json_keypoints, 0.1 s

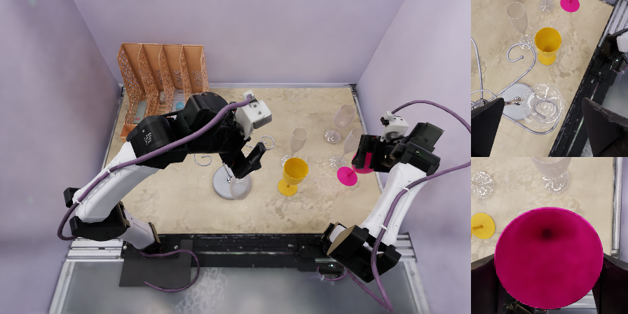R 223 -405 229, 63 1 -78, -8 -99 -8, 79. L 162 -21 406, 35 -76 -55, -90 -43 2, 88. Camera -161 11 951, 49 0 -87, 0 -100 0
{"right": {"points": [147.2, -407.2, 322.0, 226.5, -356.0, 232.7, 219.0, -454.7, 224.7]}, "left": {"points": [120.9, 69.5, 472.6, 113.5, -44.6, 407.4, 211.4, 1.9, 404.9]}}

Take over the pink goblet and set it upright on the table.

{"right": {"points": [150.2, -409.4, 263.9, 227.7, -387.5, 170.1, 221.4, -446.3, 169.9]}, "left": {"points": [117.7, 65.9, 462.0, 115.6, -47.2, 394.5, 212.0, 2.8, 395.2]}}
